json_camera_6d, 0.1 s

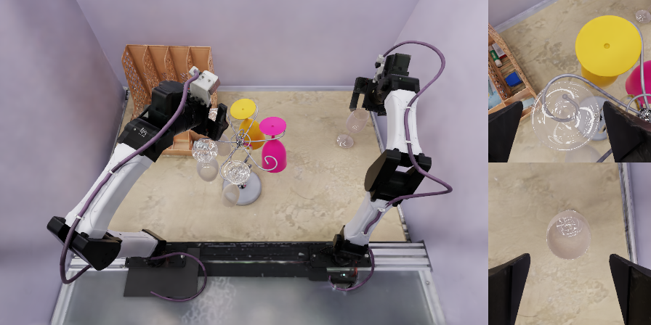R 425 -186 935, 13 -11 99, 97 20 -11, 88. L -89 -132 762, 52 -42 74, 81 51 -28, 88. Camera 951, 0 -49 -87
{"right": {"position": [0.425, -0.186, 0.935], "rotation": [0.185, -0.974, -0.131, 0.974, 0.199, -0.107], "gripper": 0.088}, "left": {"position": [-0.089, -0.132, 0.762], "rotation": [0.262, -0.751, -0.606, 0.811, 0.511, -0.283], "gripper": 0.088}}

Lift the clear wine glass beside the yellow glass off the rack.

{"right": {"position": [0.425, -0.185, 0.939], "rotation": [0.188, -0.975, -0.122, 0.974, 0.201, -0.105], "gripper": 0.089}, "left": {"position": [-0.089, -0.132, 0.762], "rotation": [0.262, -0.751, -0.606, 0.812, 0.511, -0.282], "gripper": 0.088}}
